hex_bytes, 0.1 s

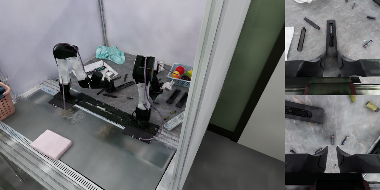R 86 851 1008, 34 93 -14, -37 0 -93, 30. L -215 884 1153, 76 37 53, 57 0 -82, 44. Camera 902, 0 64 77, 100 0 0

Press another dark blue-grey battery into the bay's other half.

7EB80C8417F4803805A6D800800800800800800FFF
